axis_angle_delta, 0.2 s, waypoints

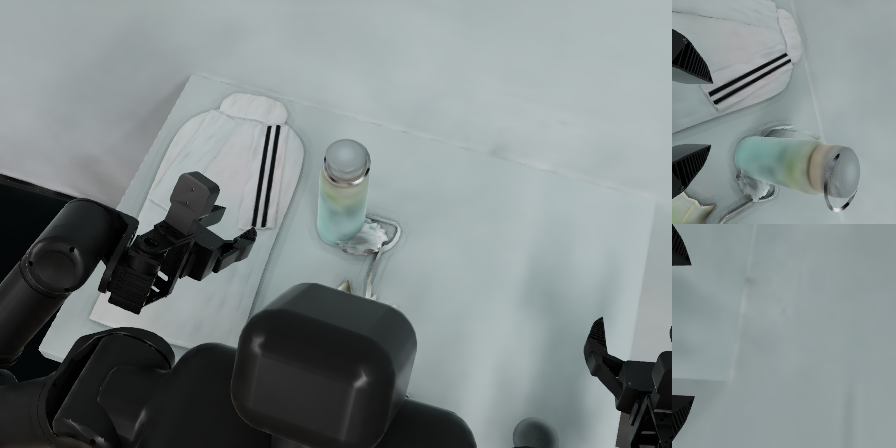R 369 -347 957, 94 22 -25, 23 -97 2, 94. L 353 240 935, 75 -18 -63, -31 -95 -9, 51. Camera -218 -100 2011, 49 16 -86, 30 -95 0

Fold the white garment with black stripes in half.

left position: -1.0 0.8 -0.9; rotation: 0.48 0.27 -0.84 4.2; gripper: 5.0
